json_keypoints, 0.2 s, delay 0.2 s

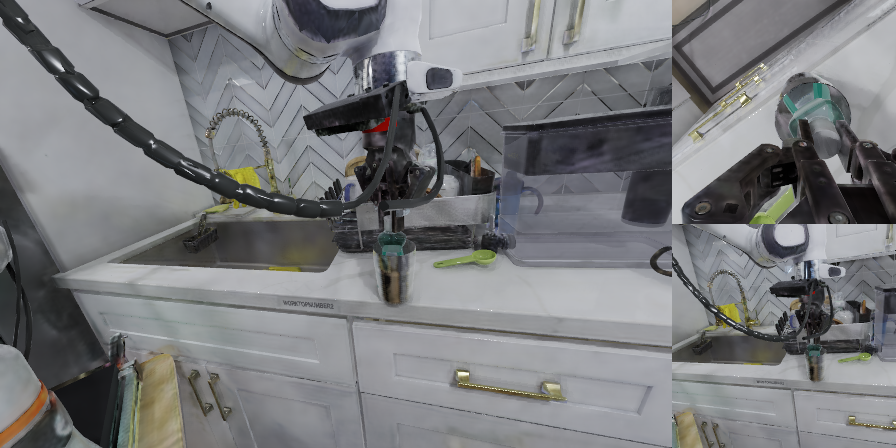R 509 -144 139, -3 0 -100, 0 100 0, 23. Camera 238 -394 273, 53 78 -33, 80 -59 -12
{"arm": {"points": [512.8, -144.7, 258.6, 509.5, -165.9, 138.6, 509.5, -122.7, 138.7]}}

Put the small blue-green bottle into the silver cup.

{"arm": {"points": [513.2, -145.2, 238.9, 512.6, -154.9, 118.9, 512.7, -134.9, 118.9]}}
